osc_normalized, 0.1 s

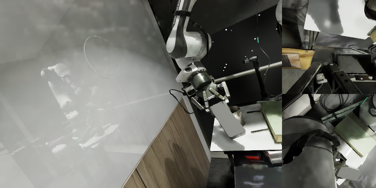R 332 99 170, -34 55 -76, -92 -38 13, 49. Camera 214 601 445, 63 -75 -18, -74 -52 -43

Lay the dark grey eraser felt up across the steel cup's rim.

[-0.020, -0.124, 0.035, 0.150, 0.043, -0.015, 0.78]
